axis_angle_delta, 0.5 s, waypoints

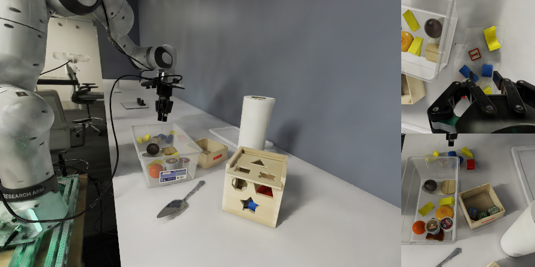R 456 293 111, -15 -20 -97, -22 96 -16, 45. Camera 205 -629 374, 43 84 -33, 90 -44 5

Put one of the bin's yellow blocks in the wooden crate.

position: -3.2 -11.3 4.8; rotation: 0.22 0.29 0.93 14.6; gripper: 4.5
